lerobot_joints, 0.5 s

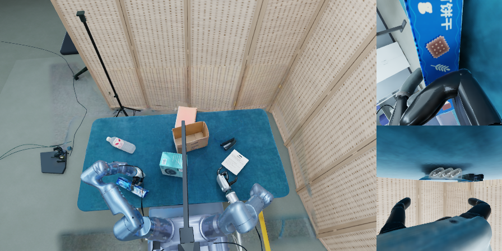R joints 27 -103 -26 -83 -72 104 -110, 331 -276 79, 73 -61 -31, 65 76 0, 99, tips 10 72 136, 5 156 140, -8 83 87, -26 81 81, -40 82 67. L joints -67 -61 5 -87 43 -12 34, 283 323 40, -79 14 -60, 51 -39 -76, 42, tips 16 97 112, 33 130 135, 33 87 88, 41 86 64, 54 83 52. Camera -134 -13 1383, 54 -1 -84, -4 -100 -1
{"right_j1.pos": 27.2, "right_j2.pos": -103.2, "right_j3.pos": -26.2, "right_j4.pos": -82.5, "right_j5.pos": -72.3, "right_j6.pos": 104.4, "right_j7.pos": -109.8, "right_grip.pos": 95, "right_thumb_x.pos": 9.7, "right_thumb_y.pos": 71.6, "right_thumb_z.pos": 135.6, "right_index_x.pos": 4.7, "right_index_y.pos": 156.0, "right_index_z.pos": 140.3, "right_middle_x.pos": -8.5, "right_middle_y.pos": 82.6, "right_middle_z.pos": 87.2, "right_ring_x.pos": -25.8, "right_ring_y.pos": 81.1, "right_ring_z.pos": 81.4, "right_little_x.pos": -40.5, "right_little_y.pos": 82.2, "right_little_z.pos": 66.5, "left_j1.pos": -66.5, "left_j2.pos": -61.3, "left_j3.pos": 5.1, "left_j4.pos": -87.4, "left_j5.pos": 42.9, "left_j6.pos": -11.5, "left_j7.pos": 33.9, "left_grip.pos": 41, "left_thumb_x.pos": 15.8, "left_thumb_y.pos": 96.6, "left_thumb_z.pos": 112.3, "left_index_x.pos": 33.4, "left_index_y.pos": 130.3, "left_index_z.pos": 134.6, "left_middle_x.pos": 33.4, "left_middle_y.pos": 86.7, "left_middle_z.pos": 87.8, "left_ring_x.pos": 40.6, "left_ring_y.pos": 85.7, "left_ring_z.pos": 63.8, "left_little_x.pos": 54.0, "left_little_y.pos": 82.5, "left_little_z.pos": 51.5}

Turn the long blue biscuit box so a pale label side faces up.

{"right_j1.pos": 27.2, "right_j2.pos": -103.2, "right_j3.pos": -26.2, "right_j4.pos": -82.5, "right_j5.pos": -72.3, "right_j6.pos": 104.4, "right_j7.pos": -109.8, "right_grip.pos": 98, "right_thumb_x.pos": 9.7, "right_thumb_y.pos": 71.6, "right_thumb_z.pos": 135.5, "right_index_x.pos": 4.7, "right_index_y.pos": 155.9, "right_index_z.pos": 140.3, "right_middle_x.pos": -8.5, "right_middle_y.pos": 82.6, "right_middle_z.pos": 87.2, "right_ring_x.pos": -25.8, "right_ring_y.pos": 81.1, "right_ring_z.pos": 81.4, "right_little_x.pos": -40.5, "right_little_y.pos": 82.2, "right_little_z.pos": 66.5, "left_j1.pos": -67.6, "left_j2.pos": -61.4, "left_j3.pos": 4.3, "left_j4.pos": -85.9, "left_j5.pos": 42.3, "left_j6.pos": -13.6, "left_j7.pos": 33.6, "left_grip.pos": 55, "left_thumb_x.pos": 16.6, "left_thumb_y.pos": 94.4, "left_thumb_z.pos": 115.1, "left_index_x.pos": 33.5, "left_index_y.pos": 134.0, "left_index_z.pos": 135.1, "left_middle_x.pos": 33.3, "left_middle_y.pos": 86.7, "left_middle_z.pos": 87.7, "left_ring_x.pos": 40.6, "left_ring_y.pos": 85.7, "left_ring_z.pos": 63.8, "left_little_x.pos": 54.0, "left_little_y.pos": 82.5, "left_little_z.pos": 51.5}
